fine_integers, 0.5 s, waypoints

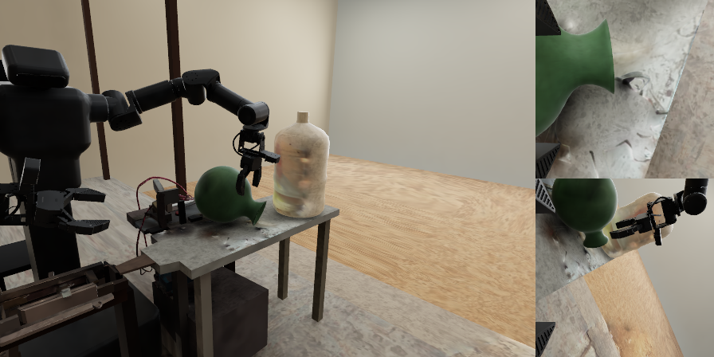R 383 55 248, 17 95 -25, 91 -25 -35, 108. L 328 606 161, -18 3 -98, 29 -95 -8, 108. Camera 1243 -222 571, -67 69 -27, 72 70 2
38294,5511,24762,-16807,-9559,-9542,10780,32850,60606,16065,-30376,-4604,2619,10780

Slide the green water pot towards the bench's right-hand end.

36954,8709,24465,-15694,-9998,-9171,10780,30578,63638,15681,-29386,-5812,3891,10780
